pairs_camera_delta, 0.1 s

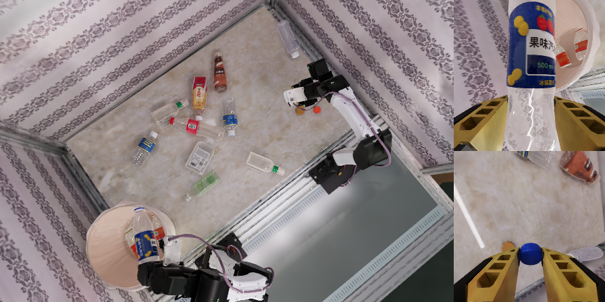R 272 -221 1269, -41 1 91, -31 -94 -13, 29. L -217 334 905, -74 6 67, 67 14 73, 53. Camera 1368, 0 -16 -99

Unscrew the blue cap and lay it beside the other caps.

R: position x=+33 y=-11 z=+26 rotation rx=-0.9 ry=+8.9 rz=+1.7 grip=-29 | L: position x=-38 y=+36 z=-11 rotation rx=-11.0 ry=-1.9 rz=-8.5 grip=-41
